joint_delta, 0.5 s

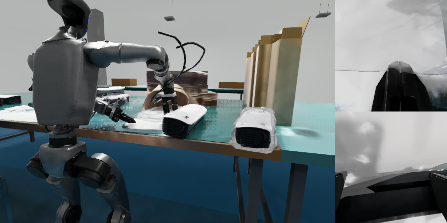R joints -48 -83 57 2 6 22 58, 253 -318 52, 10 -10 -99, 99 -13 11, 82. L joints -27 11 -60 -10 -17 34 5, 182 -156 25, 34 -84 -43, -93 -38 1, 0. Camera -564 -562 222, 94 30 -18, 31 -95 1

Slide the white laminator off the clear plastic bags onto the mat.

R520499511569468418466501 L504506496510503482498500
